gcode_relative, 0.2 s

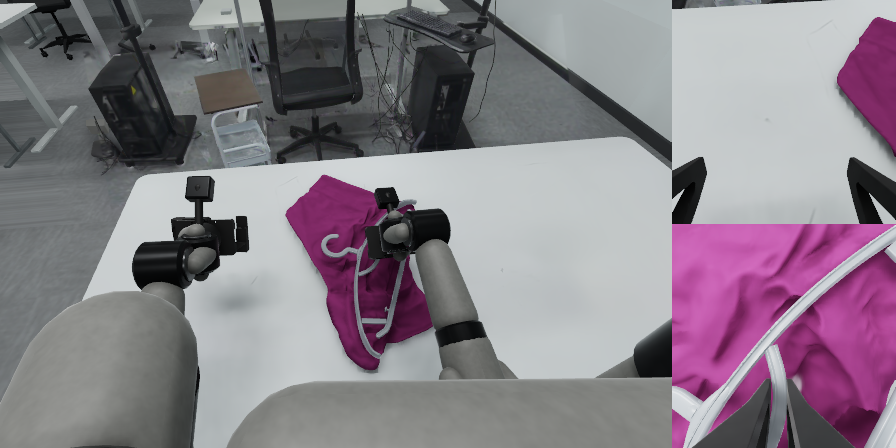R 542 -28 63, 54 21 -82, 21 -97 -12, 10. L 519 297 151, 80 -1 -60, 0 -100 1, 89. Base. Camera 66 61 653, 68 1 -74, 0 -100 -1

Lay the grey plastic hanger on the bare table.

T1 G91 G1 X1.5 Y0.7 Z21.0 A0.1 B-0.4 C0.0 S0.0
